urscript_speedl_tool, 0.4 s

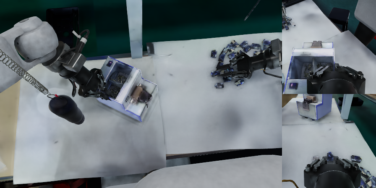R 282 863 336, -77 64 -3, -4 0 100, 18. L -92 757 208, 51 82 -26, -45 0 -89, 5. Camera 879, 0 96 29, 100 0 0

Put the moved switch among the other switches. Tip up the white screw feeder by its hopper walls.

speedl(in_tool([0.002, 0.000, 0.001, 0.00, 0.01, -0.01]), a=5) # right
rq_move(167) # right
speedl(in_tool([0.000, 0.000, 0.000, 0.00, 0.00, 0.00]), a=5) # left
rq_move(255) # left
